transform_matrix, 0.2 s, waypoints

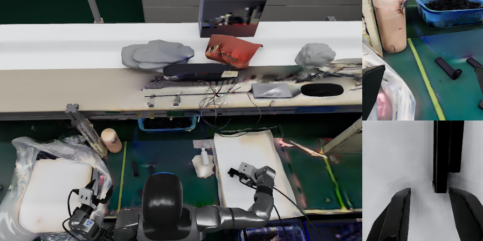R 189 -378 39, 10 18 -98, 85 -52 -1, 33. L 163 280 149, 90 -34 -27, -34 -94 7, 82. Camera -96 -29 1101, 51 -3 -86, -4 -100 1
right matrix: 0.513 0.852 0.100 0.189 0.832 -0.523 0.185 -0.378 0.209 -0.012 -0.978 0.039; gripper: 0.033
left matrix: 0.275 -0.335 0.901 0.163 -0.022 -0.939 -0.343 0.280 0.961 0.075 -0.266 0.149; gripper: 0.082

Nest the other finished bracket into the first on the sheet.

right matrix: 0.508 0.853 0.120 0.192 0.831 -0.522 0.192 -0.380 0.227 0.002 -0.974 0.071
left matrix: 0.275 -0.335 0.901 0.163 -0.023 -0.939 -0.343 0.280 0.961 0.074 -0.266 0.149
